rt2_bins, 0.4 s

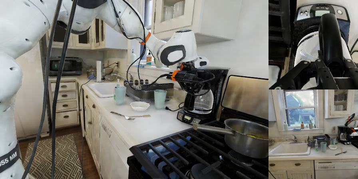R 708 -371 158, 39 -16 -90, 39 92 0, 29. Camera -89 -449 344, 85 47 -22, 49 -87 4

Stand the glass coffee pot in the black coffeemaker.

0 128 128 128 128 128 128 255
